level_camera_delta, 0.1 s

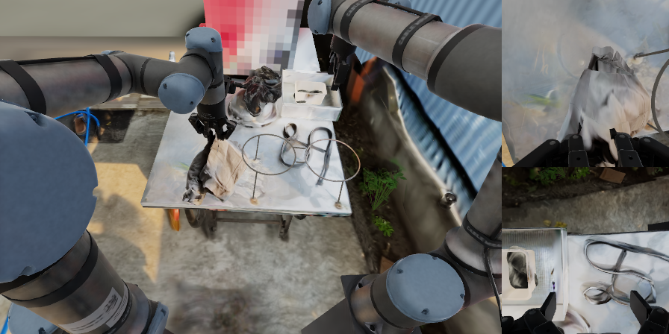R 286 525 770, 0 100 0, -7 0 -100, 88. L -90 593 555, 0 100 0, 97 0 -25, 28. Camera 753, 2 79 61, 100 -3 0

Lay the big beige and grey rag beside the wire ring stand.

R500500500 L511514496500500500473
